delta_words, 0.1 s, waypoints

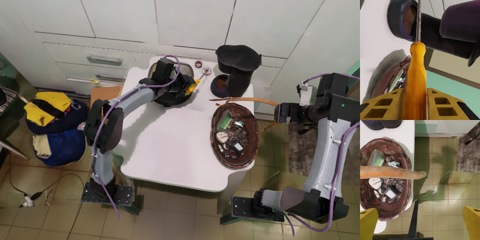R 406 654 375, 4 90 43, 99 0 -10, 93. L 68 770 593, 82 48 32, 41 -87 26, 20. Camera 965, 1 88 48, 100 -1 0

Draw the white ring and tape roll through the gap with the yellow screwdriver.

R right 0 L right 28 up 29 away 68 tipnear 25 ccw 18 tipright 11 close 20
